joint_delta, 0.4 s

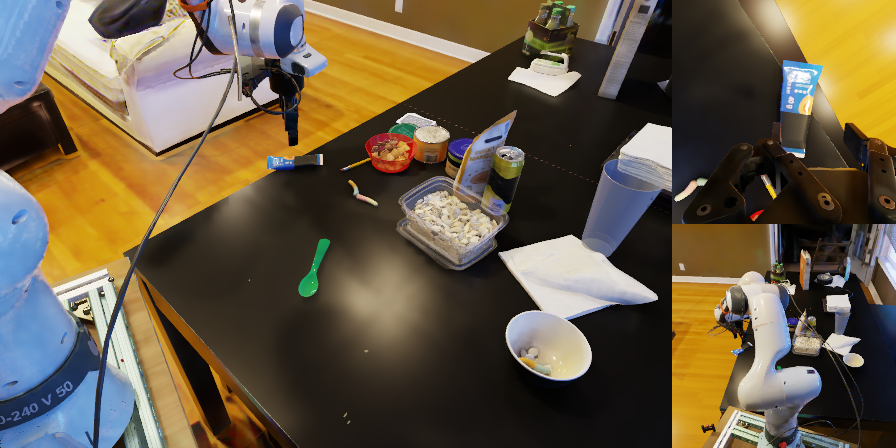R joints 31 48 11 -89 -10 137 67, 535 458 82, -1 3 -100, 35 94 2, 66. Camera 149 -391 623, 38 64 -67, 85 -52 -1

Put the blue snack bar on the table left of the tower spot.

R508524495536481474513499
